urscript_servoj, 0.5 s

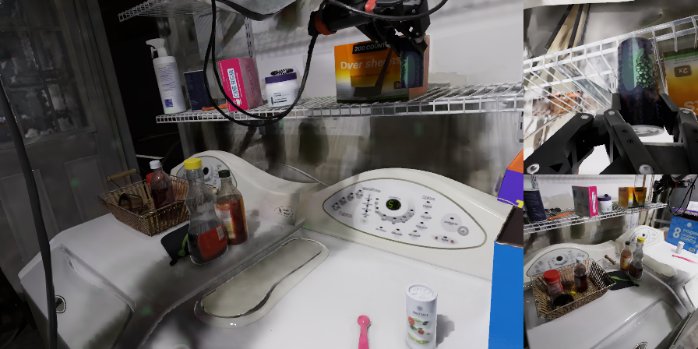R joints -26 26 21 -75 -16 142 10, 832 -145 421, 67 -13 -73, 19 98 0, 40. Camera 200 -481 416, 58 76 -29, 76 -63 -13
servoj([-0.4510, 0.4459, 0.3643, -1.3149, -0.2793, 2.4825, 0.1823])
rq_move(139)

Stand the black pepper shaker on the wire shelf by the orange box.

servoj([-0.4306, 0.5620, 0.3644, -1.1592, -0.2889, 2.4393, 0.1482])
rq_move(254)
